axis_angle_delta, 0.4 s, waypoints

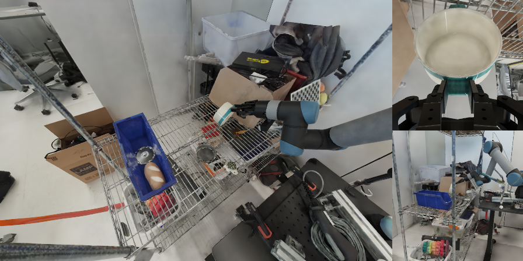R 730 -130 154, 86 23 -46, -26 97 0, 23. Camera 402 322 597, 53 -36 -76, -54 -84 2

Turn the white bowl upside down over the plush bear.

position: -10.6 -2.9 -6.2; rotation: -0.24 0.97 -0.01 19.3; gripper: 0.0
